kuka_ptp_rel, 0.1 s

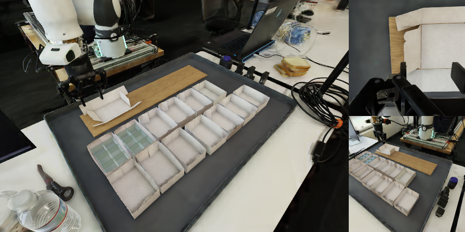R joints -7 10 -26 -145 13 158 -43, 388 -273 78, 3 -3 -100, 1 100 -3, 60. Camera 919 -362 469, -52 47 -72, 66 75 1

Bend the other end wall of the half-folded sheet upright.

PTP_REL {A1 0.09, A2 0.01, A3 0.00, A4 0.01, A5 -0.20, A6 -0.07, A7 0.25}
GRIP(60.1)
